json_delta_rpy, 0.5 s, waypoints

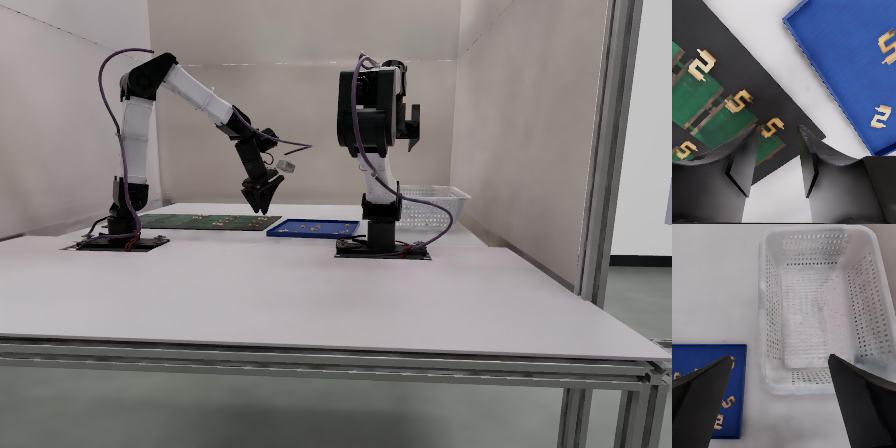R 233 -332 236, 90 -7 -43, -8 -100 0, 94. L 257 38 55, 32 -28 -90, -67 -75 0, 39. Camera -890 -273 226, 98 8 -18, 8 -100 0

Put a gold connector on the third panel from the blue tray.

{"right": {"position": {"x": -0.1, "y": -0.1, "z": 0.1}, "rotation": {"roll": 0.0, "pitch": -0.1, "yaw": -0.1}, "grip": 0.99}, "left": {"position": {"x": -49.9, "y": -147.0, "z": -6.0}, "rotation": {"roll": 1.0, "pitch": 0.5, "yaw": -21.8}, "grip": 0.41}}
